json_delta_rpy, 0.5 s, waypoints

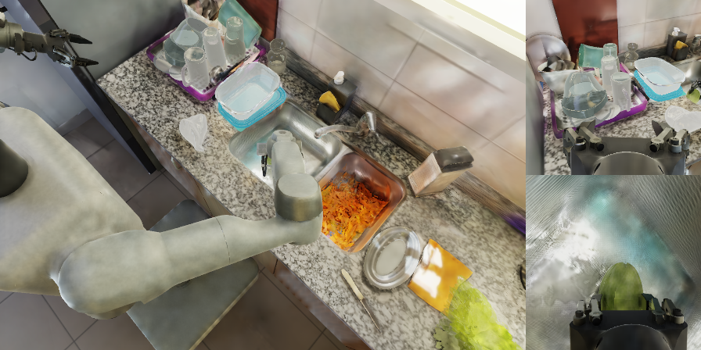R 586 -78 44, 25 23 -94, 68 65 34, 55. L 304 456 438, 76 -30 -57, -38 -92 -3, 89. Camera 135 -425 1123, 30 29 -91, 69 -72 0

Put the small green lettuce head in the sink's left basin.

{"right": {"position": {"x": -1.8, "y": 0.8, "z": -8.4}, "rotation": {"roll": 0.0, "pitch": 0.2, "yaw": -0.2}, "grip": 0.54}}
